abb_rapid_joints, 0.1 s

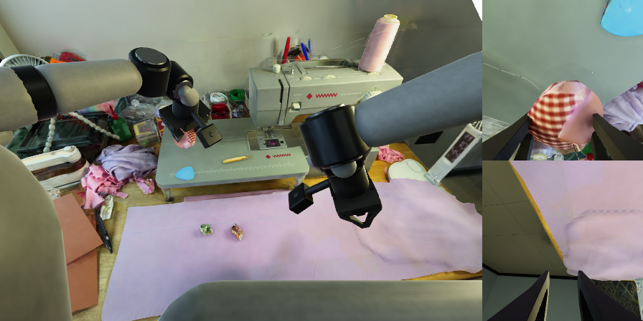R joints -94 34 -101 -126 25 86 -58, 299 -167 151, -17 -47 -86, 98 -11 -13, 25. L joints -63 51 -63 -100 -34 -4 -77, 547 207 146, 20 22 -96, -70 71 2, 46. Torso joints 560. Base. Camera 65 60 545, 70 0 -72, 0 -100 0
T_ROB_R: MoveAbsJ [-94.0,34.4,-101.3,-125.5,24.7,86.4,-57.7], vmax, fine, tool0;
T_ROB_R: g_MoveTo 25.3;
T_ROB_L: MoveAbsJ [-62.9,51.4,-62.9,-100.1,-34.4,-3.6,-77.3], vmax, fine, tool0;
T_ROB_L: g_MoveTo 46.3;
Set_torso [560.0];
Set_base [0.0,0.0,0.0];

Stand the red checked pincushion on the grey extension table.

T_ROB_R: g_MoveTo 26.4;
T_ROB_L: MoveAbsJ [-60.6,46.8,-59.4,-96.6,-34.3,-4.1,-79.2], vmax, fine, tool0;
T_ROB_L: g_MoveTo 35.6;
